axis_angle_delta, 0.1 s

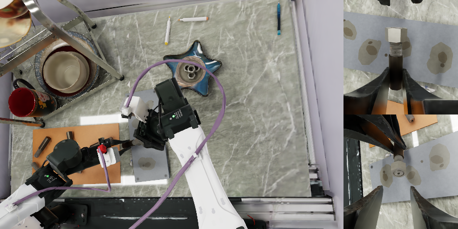R 290 -31 121, -23 81 -54, 89 -4 -45, 45. L 262 48 71, 32 -80 -50, -94 -33 -7, 20. Camera 304 -194 707, 10 15 -98, 3 -99 -14

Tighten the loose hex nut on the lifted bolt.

right position: 0.0 0.0 0.0; rotation: 0.54 -0.84 0.02 0.1; gripper: 4.4
left position: 0.2 -0.2 0.9; rotation: -0.52 -0.85 -0.10 1.9; gripper: 0.0
